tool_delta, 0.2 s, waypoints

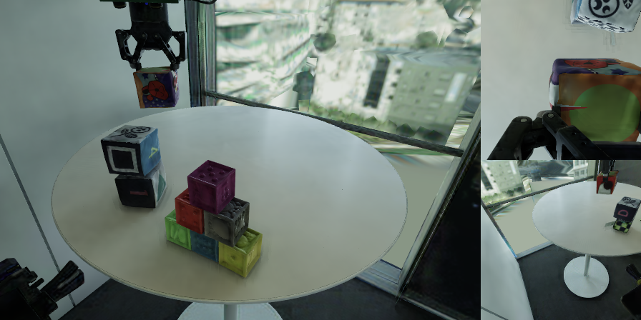R -182 152 628, 1 100 -4, -100 1 -2, 71. Camera 389, 2 49 87, 100 -3 0

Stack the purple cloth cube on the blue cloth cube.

R550521492499496513460
